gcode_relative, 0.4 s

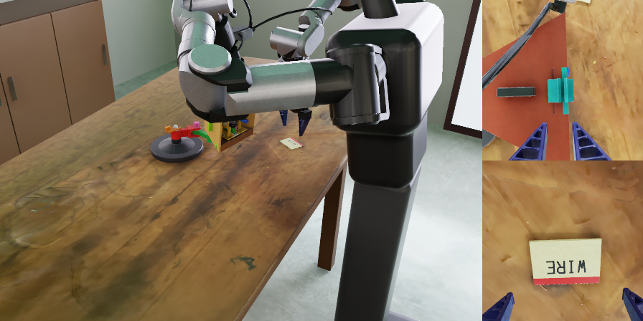R 285 -196 57, 0 1 -100, 87 -50 0, 82. L 361 47 266, -4 -49 -87, -97 21 -7, 21. Camera -241 1130 788, 40 -76 -51, -88 -47 0

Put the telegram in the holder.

T1 G91 G1 X-0.1 Y-0.6 Z-24.7 A0.0 B-0.1 C0.1 S82.4
T2 G91 G1 X0.0 Y0.0 Z0.0 A0.0 B0.0 C0.0 S21.5
